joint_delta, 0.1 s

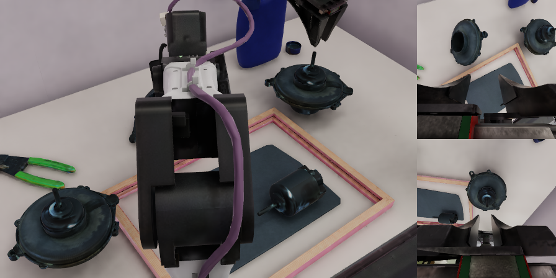R joints 10 126 138 -89 0 -1, 418 -226 197, 23 4 -97, 18 -98 0, 31. L joints -29 93 70 -14 4 -9, 389 78 162, 65 -42 -64, -43 -89 15, 72. Camera -191 418 705, 62 -39 -68, -53 -85 0

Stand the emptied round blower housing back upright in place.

R500500500500500500499 L529628716303437304508
